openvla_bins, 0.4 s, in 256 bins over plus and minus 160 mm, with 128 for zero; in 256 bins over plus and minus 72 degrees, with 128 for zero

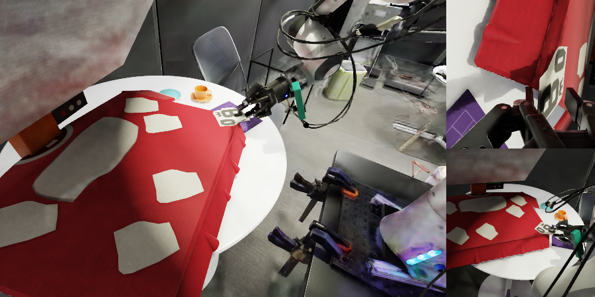R 65 -121 742, -86 50 7, -39 -55 -74, 37. Camera 526, 10 -72 -69

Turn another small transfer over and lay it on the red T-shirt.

126 128 128 128 128 128 101
